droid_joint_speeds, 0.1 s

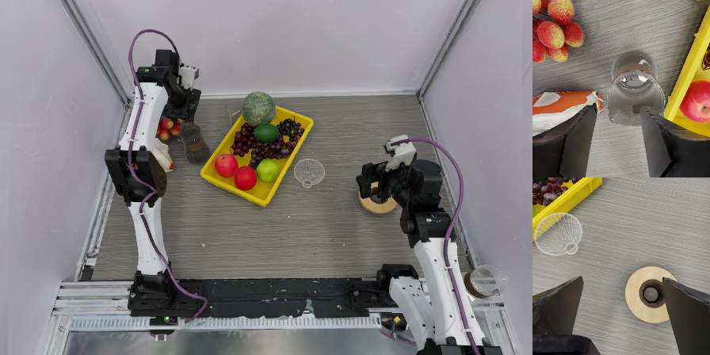R joints -2 40 37 -22 -15 -8, 270 -272 206, 88 23 -42, 26 -96 1, 84. L joints -4 129 133 -69 1 11, 501 278 177, 44 -4 -90, -24 -97 -7, 44. Camera -170 -1 952, 50 2 -86, 0 -100 -3

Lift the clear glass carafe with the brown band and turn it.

[0.00, 0.00, 0.00, 0.00, 0.00, 0.00, 0.00, -0.34, -0.08, -0.07, -0.31, -0.44, -0.99, 0.50]
